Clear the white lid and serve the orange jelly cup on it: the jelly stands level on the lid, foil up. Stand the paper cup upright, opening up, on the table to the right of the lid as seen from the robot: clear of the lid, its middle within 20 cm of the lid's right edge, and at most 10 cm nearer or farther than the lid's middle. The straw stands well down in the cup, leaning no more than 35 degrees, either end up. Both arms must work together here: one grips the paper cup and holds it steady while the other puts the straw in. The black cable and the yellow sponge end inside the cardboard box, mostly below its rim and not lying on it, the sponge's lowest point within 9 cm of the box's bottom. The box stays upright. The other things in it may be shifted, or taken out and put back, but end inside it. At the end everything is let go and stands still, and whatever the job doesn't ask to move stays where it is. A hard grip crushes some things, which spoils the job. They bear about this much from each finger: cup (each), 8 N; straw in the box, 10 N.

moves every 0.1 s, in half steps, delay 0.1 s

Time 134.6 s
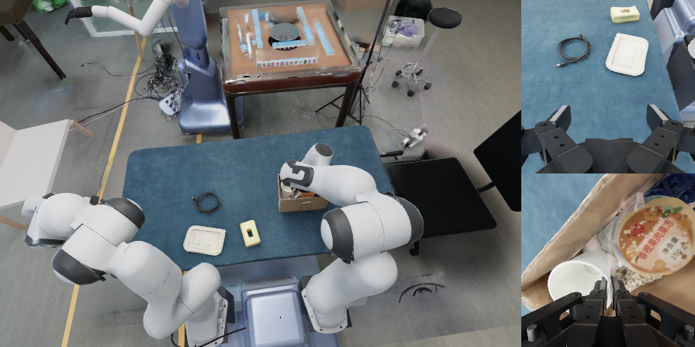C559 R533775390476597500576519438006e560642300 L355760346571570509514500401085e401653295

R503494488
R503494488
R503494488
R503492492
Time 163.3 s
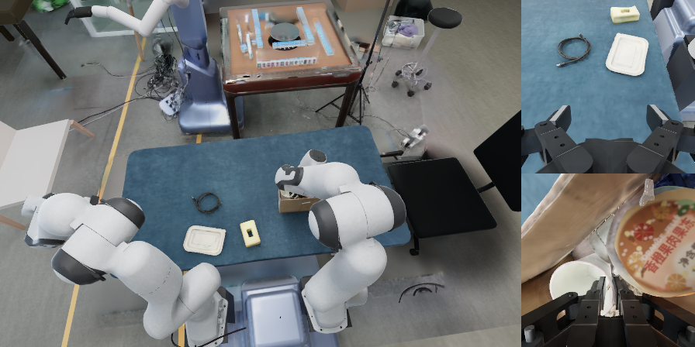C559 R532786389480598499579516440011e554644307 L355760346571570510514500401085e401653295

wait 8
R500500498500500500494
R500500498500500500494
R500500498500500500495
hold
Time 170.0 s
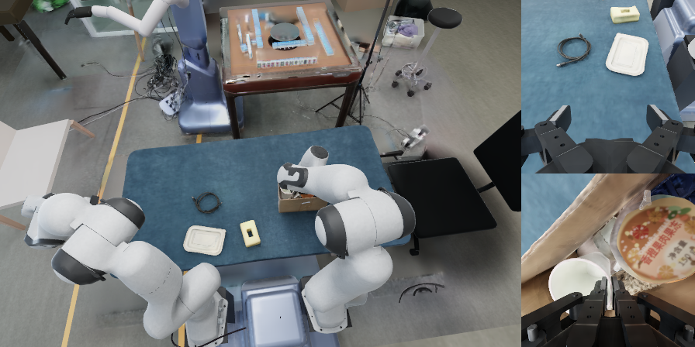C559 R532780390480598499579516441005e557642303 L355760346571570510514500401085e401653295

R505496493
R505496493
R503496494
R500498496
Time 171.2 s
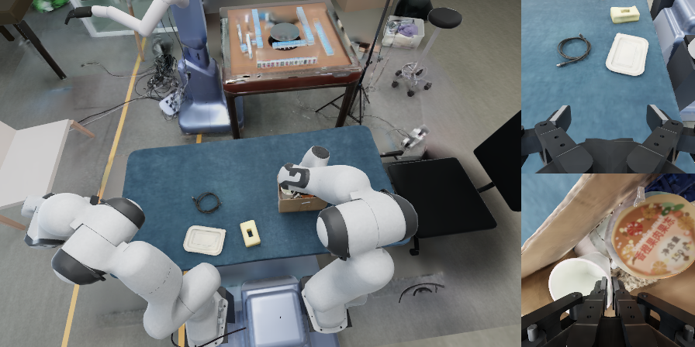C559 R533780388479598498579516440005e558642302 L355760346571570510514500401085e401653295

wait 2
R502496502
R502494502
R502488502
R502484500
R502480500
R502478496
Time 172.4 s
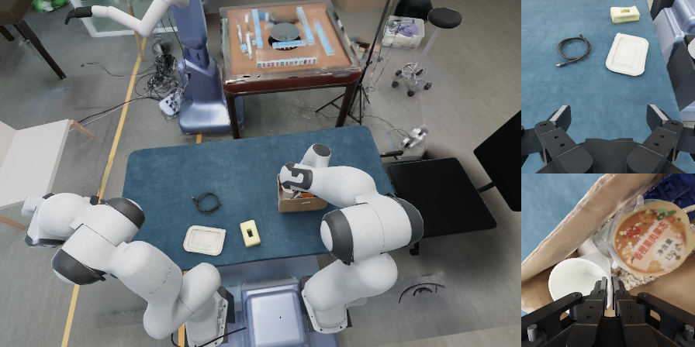C559 R534775389480598500579516440005e560641298 L355760346571570510514500401085e401653295

R501482490
R501486490
R501490490
R499494492
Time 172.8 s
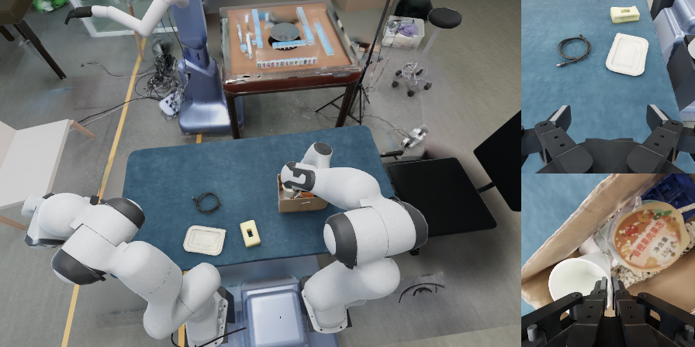C559 R534773389480598500579516440005e561641297 L355760346571570510514500401085e401653295

R499498492
R499500492
R499500492
R499500494
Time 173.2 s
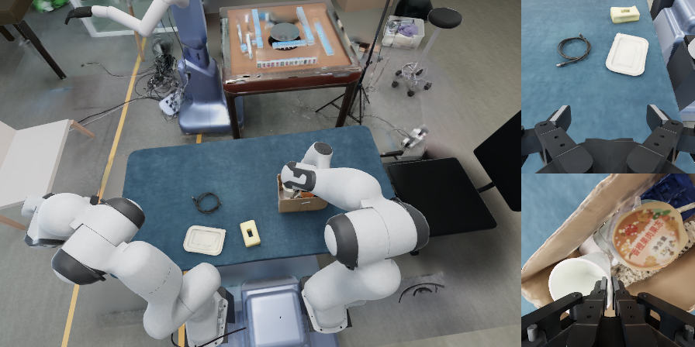C559 R534773389480598500579516440005e561641296 L355760346571570510514500401085e401653295

R498498496
hold
hold
hold
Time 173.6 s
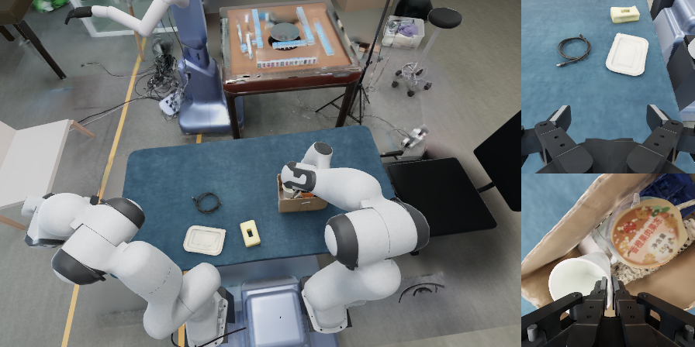C559 R534773388479598499579516440005e561641296 L355760346571570510514500401085e401653295

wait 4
R502500500
R504498500
R506496499
R506494499
R506490499
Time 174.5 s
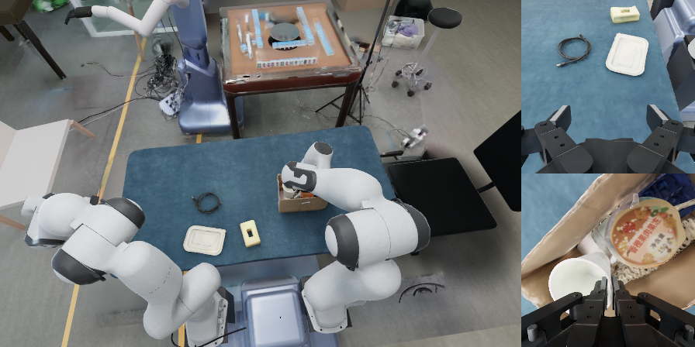C559 R534772388480598499579515440005e562641295 L355760346571570510514500401085e401653295

R504488498
R504486498
R502486498
R502486498
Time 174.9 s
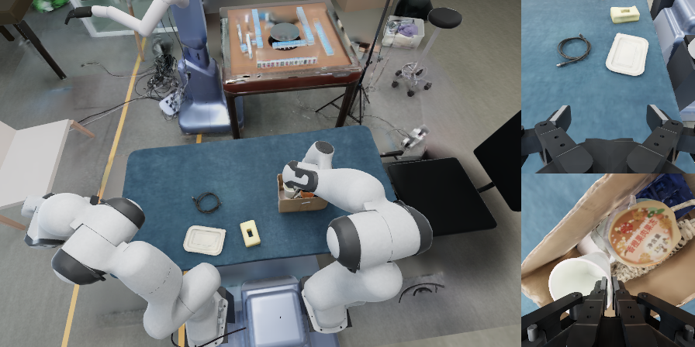C559 R535771388480598498579515440005e563641294 L355760346571570510514500401085e401653295

R502486498
R502486498
R500484498
R500488498
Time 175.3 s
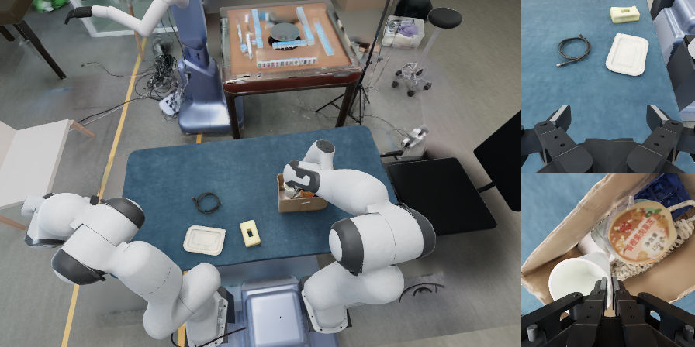C559 R536769387480598498579515440005e563641292 L355760346571570510514500401085e401653295

R498492500
hold
hold
hold
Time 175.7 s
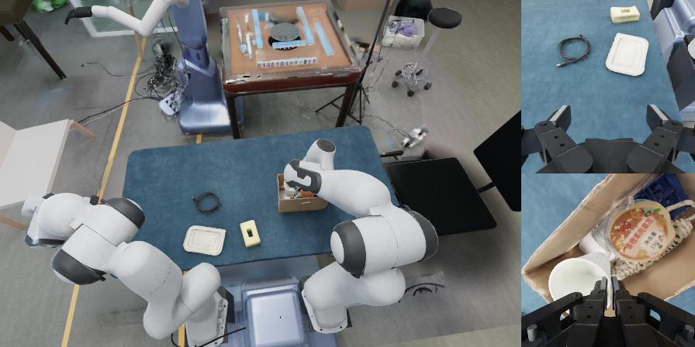C559 R535768387479598499579516440005e564640291 L355760346571570510514500401085e401653295

hold
R500496500
R500488500
R500478500
R500468502
R498458502
R498452504
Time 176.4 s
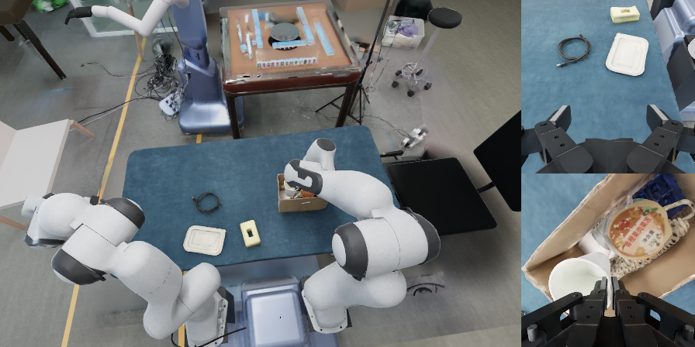C559 R536765387480598498579515440005e565640289 L355760346571570510514500401085e401653295

R498450504
R498448504
R498450504
R498452504
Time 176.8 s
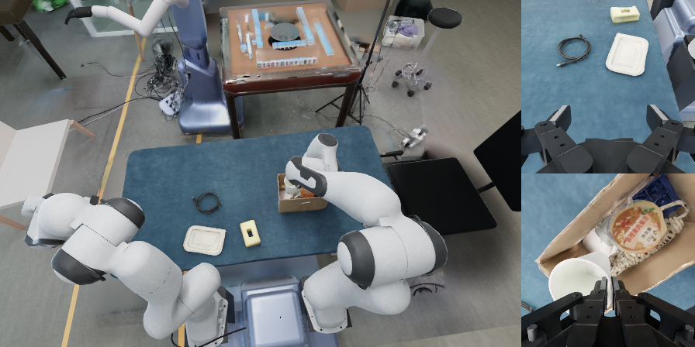C559 R535758387480598498579515440005e567640284 L355760346571570510514500401085e401653295

R498452504
R498452504
R498452504
R498452504
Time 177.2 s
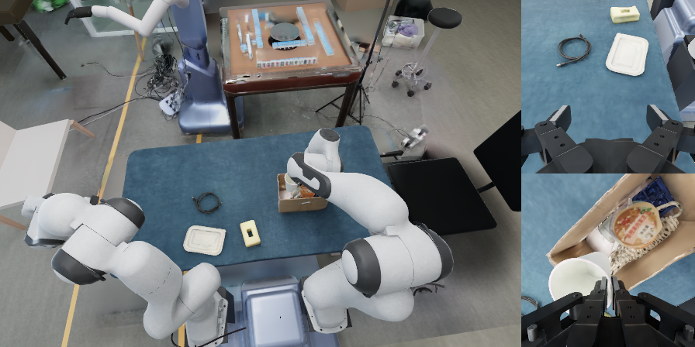C559 R536750387480598498579515440005e569641280 L355760346571570510514500401085e401653295

R498454504
R498454504
R498460504
R496466504
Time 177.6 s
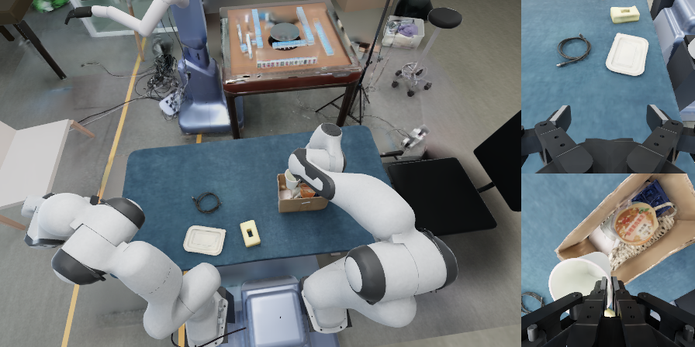C559 R536744387480598499579515440005e570641277 L355760346571570510514500401085e401653295

R496478504
R496488504
R496496504
R496498504
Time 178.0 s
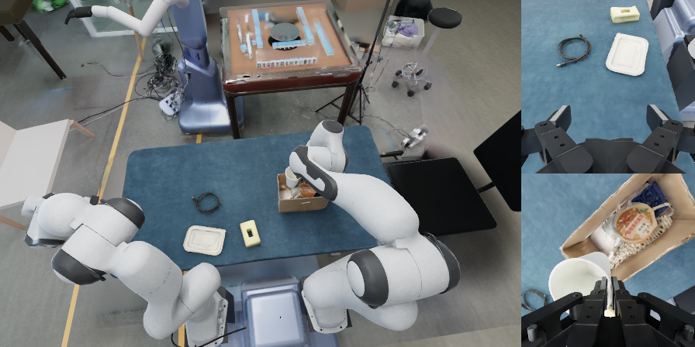C559 R536741387480598499579516440005e571641276 L355760346571570510514500401085e401653295

R496500504
R498500504
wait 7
R490502499
R482502496500496500495
R465502490500492500514
R451500484500490500500
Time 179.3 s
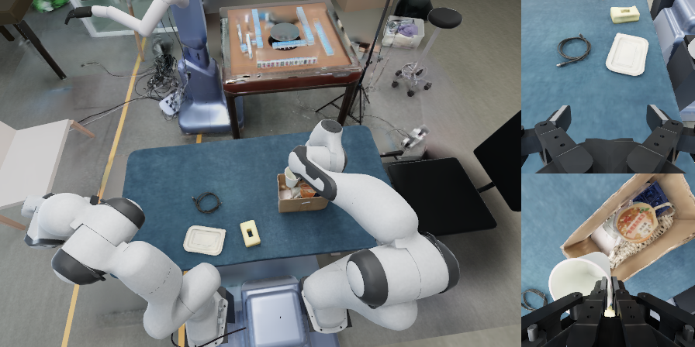C559 R534741387480598499580515441004e570641276 L355760346571570510514500401085e401653295

R432500476502484500500
R417502470502482500491
R407502465502480500486
R402502462502480500487
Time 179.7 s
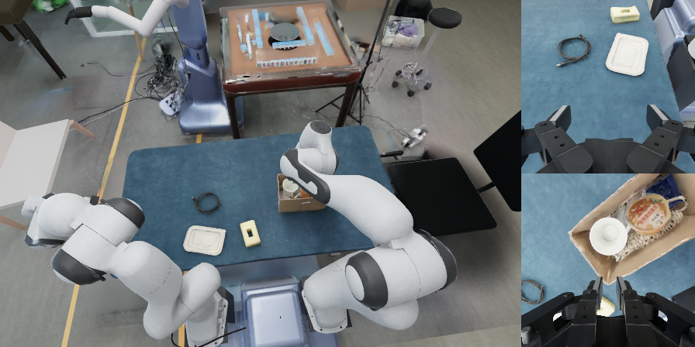C559 R524741383482598498585514449005e569641276 L355760346571570510514500401085e401653295

R425504471502488502500
R425508471502488504500
R423510471502488504500
R436510476502490504495
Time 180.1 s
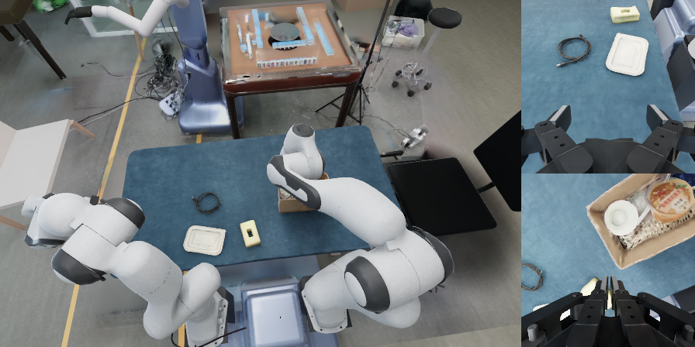C559 R513741378485599496590512459004e568641277 L355760346571570510514500401085e401653295

R424518475503490506514
R416524474503488506500
R428524480503492506500
R424534477503490506492
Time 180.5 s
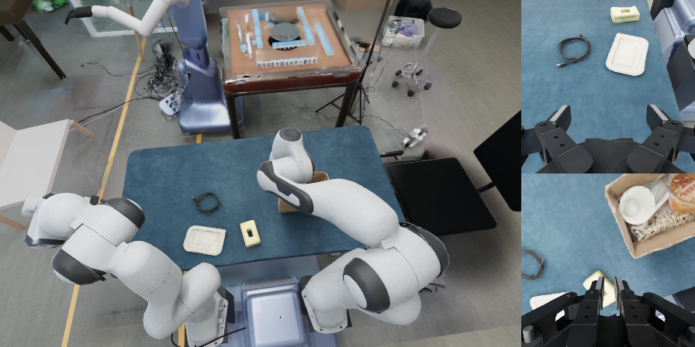C559 R504743375486599496593512465019e567640278 L355760346571570510514500401085e401653295

R420540477503490506486
R434536480501492506487
R428542476501492506500
R424548475501490506500
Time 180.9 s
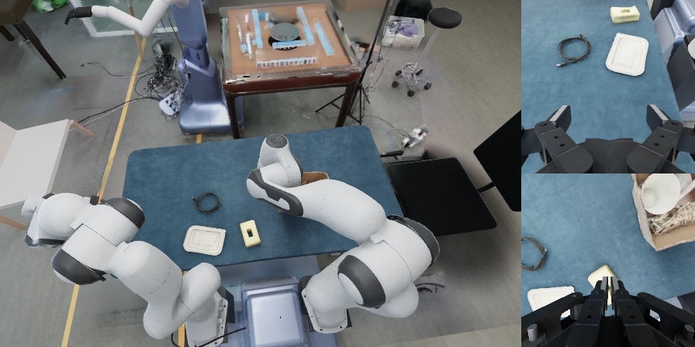C559 R495748372487599495595512471005e563640282 L355760346571570510514500401085e401653295

R436540480503492506500
R430544478503492506495
R424546477503490506514
R436538480501494506500
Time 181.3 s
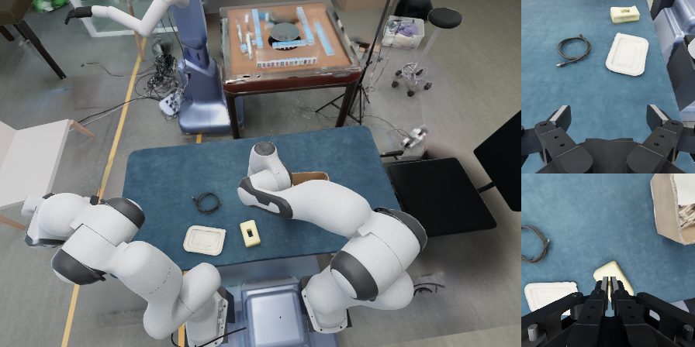C559 R486754369487599496597512477002e559640286 L355760346571570510514500401085e401653295

R430542478501492506500
R424544479501490506492
R433536484503492506486
R433546486501492506487
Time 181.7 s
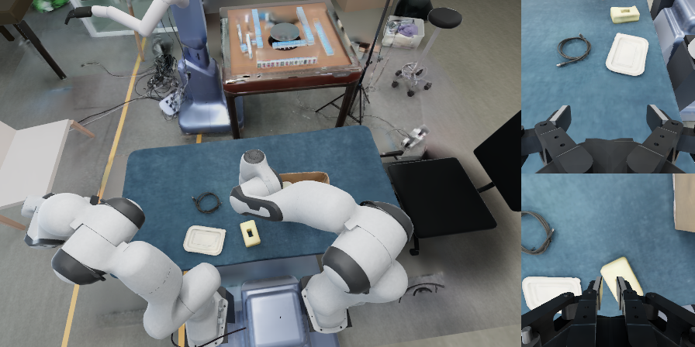C559 R478760365488599495598511484005e554641290 L355760346571570510514500401085e401653295

R439554487501494506500
R453544492501498506500
R462548496
R472548501501500506495
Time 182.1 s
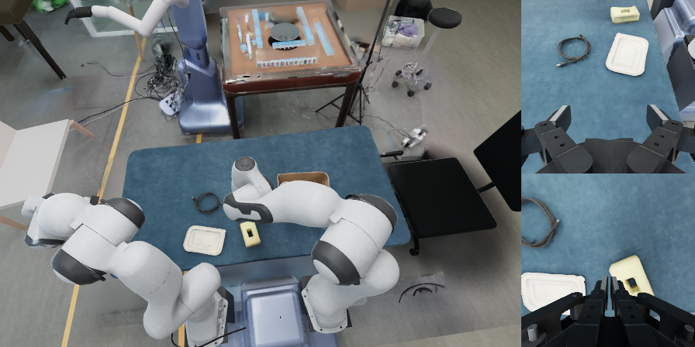C559 R472767363488599495599511488005e549642294 L355760346571570510514500401085e401653295

R478540501501502506514
R482538502501502506500
R484532502501502506500
R484528500501500508492
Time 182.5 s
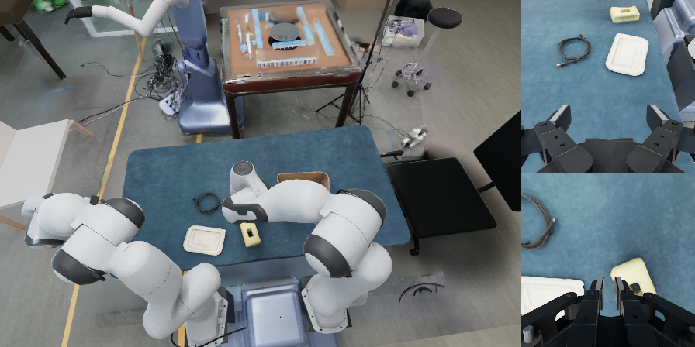C559 R471773363489599495599510487019e545643298 L355760346571570510514500401085e401653295

R484524500501500508486
R486518500503500508488
R488516501503500506500
R488516501503500506500
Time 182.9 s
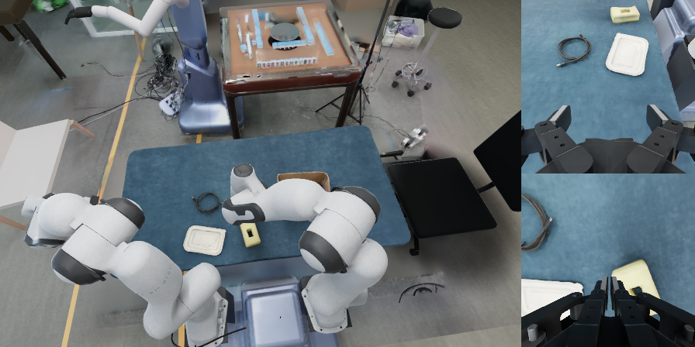C559 R470777363488599495599511487005e543644300 L355760346571570510514500401085e401653295

R490518499503500506500
R490518501503500506495
R490514499501500506514
R490508499501500506500
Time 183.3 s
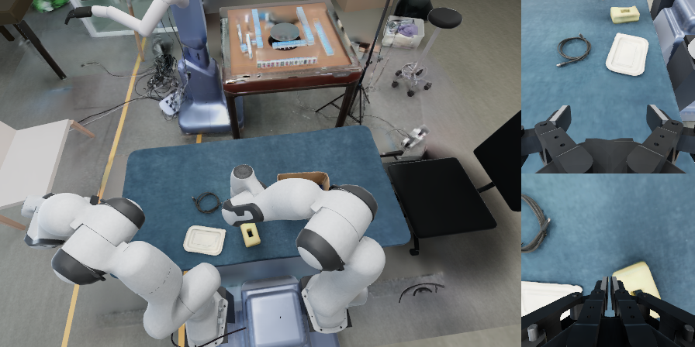C559 R470779363489599495599511487002e542644301 L355760346571570510514500401085e401653295

R490502499503500506500
R490498501503500508491
R490498501503500508486
R490498501503500506487
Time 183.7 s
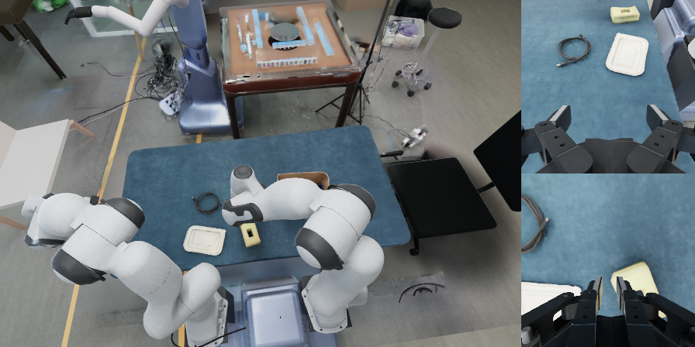C559 R470779363488599495599512487005e541644302 L355760346571570510514500401085e401653295

R494500499
R498502498
R500502496
R504502498
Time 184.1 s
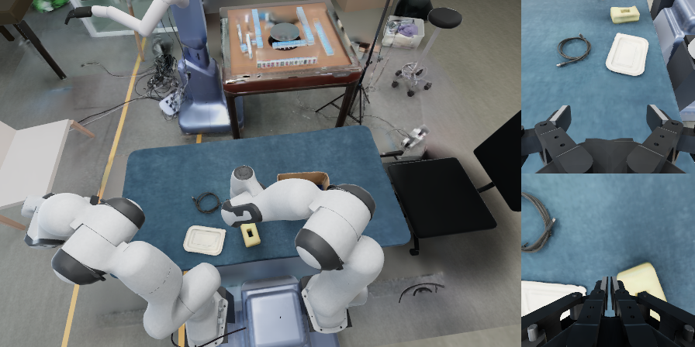C559 R469779363486599496598513488005e541644302 L355760346571570510514500401085e401653295

R504500500
R504498502
hold
hold
hold
